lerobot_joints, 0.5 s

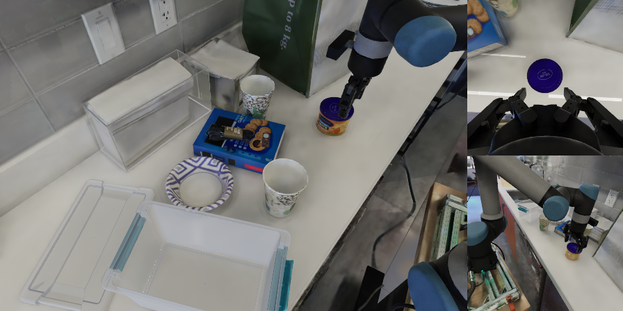R joints -215 -88 116 -118 -90 -45, 455 -154 87, 0 0 -100, 17 -98 0, 85. Camera 223 471 607, 46 -44 -77, -69 -72 0
{"j1.pos": -214.9, "j2.pos": -88.2, "j3.pos": 115.9, "j4.pos": -117.9, "j5.pos": -90.0, "j6.pos": -45.0, "grip.pos": 100}

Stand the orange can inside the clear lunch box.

{"j1.pos": -214.7, "j2.pos": -86.7, "j3.pos": 117.0, "j4.pos": -120.5, "j5.pos": -89.9, "j6.pos": -44.8, "grip.pos": 100}
